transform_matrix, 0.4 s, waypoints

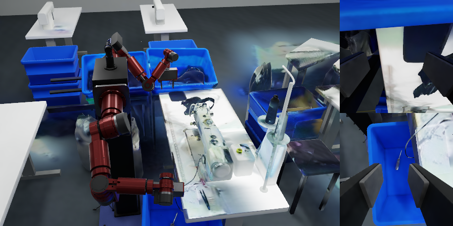R 240 -600 86, 7 41 -91, 99 -17 0, 36. L 373 429 104, -1 -2 -100, 100 2 -1, 78. Camera 116 -1555 1228, 11 82 -56, 99 -14 0
right matrix: 0.156 0.985 0.070 0.240 0.894 -0.171 0.414 -0.600 0.420 -0.002 -0.908 0.086; gripper: 0.036
left matrix: -0.016 1.000 -0.006 0.373 1.000 0.016 -0.023 0.429 -0.023 -0.006 -1.000 0.104; gripper: 0.078

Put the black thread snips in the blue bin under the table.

right matrix: 0.063 0.994 0.086 0.317 0.952 -0.086 0.294 -0.633 0.300 0.064 -0.952 0.038; gripper: 0.034
